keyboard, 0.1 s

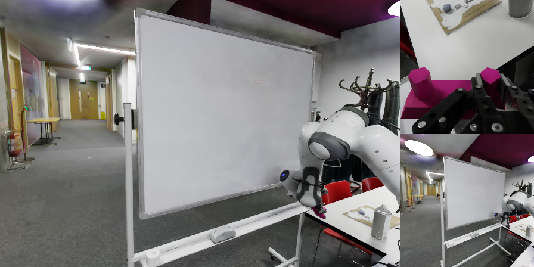R 702 552 1068, 76 62 19, 0 29 -96, 25. Camera 652, 1 14 99, 100 -4 0

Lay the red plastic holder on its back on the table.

> d14 f3 w1 k2 q2 l3 x25
